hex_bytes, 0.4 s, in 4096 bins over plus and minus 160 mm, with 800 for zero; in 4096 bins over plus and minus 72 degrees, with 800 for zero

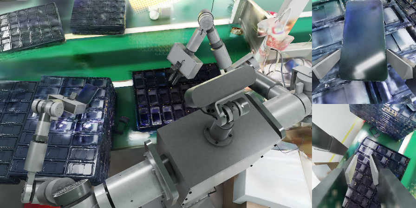R 76 902 663, -40 86 -30, -59 1 81, 22. L -387 1037 622, 22 81 54, 93 0 -38, 77. Camera 1211, 0 86 51, 100 0 0

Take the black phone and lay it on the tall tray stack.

800800800800800800B938217E07E480B809802000
